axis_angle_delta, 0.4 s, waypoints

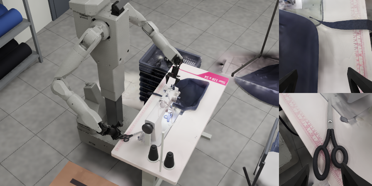R 371 -473 56, 40 59 -70, 83 -57 0, 47. L 483 179 82, -2 -57 -82, -100 3 0, 72. Base. Camera 1266 -1834 2166, -33 61 -72, 88 48 0

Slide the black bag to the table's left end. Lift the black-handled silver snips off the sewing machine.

right rotation: 0.53 -0.75 -0.40 0.1; gripper: 4.6
left position: 0.0 0.0 0.0; gripper: 7.1
base: 2.0 0.3 0.0
